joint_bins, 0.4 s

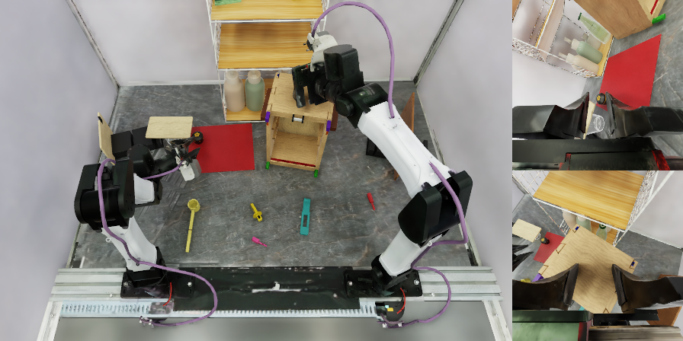R joints 23 96 96 -30 2 0, 442 -105 289, 80 34 -49, 39 -92 0, 69. L joints 7 101 27 61 59 66, 396 223 102, 61 -78 -9, -50 -30 -81, 32. Camera -189 12 955, 50 2 -87, 0 -100 -3

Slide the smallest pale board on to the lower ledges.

128 125 120 132 128 128 215 142 132 109 131 110 167 98
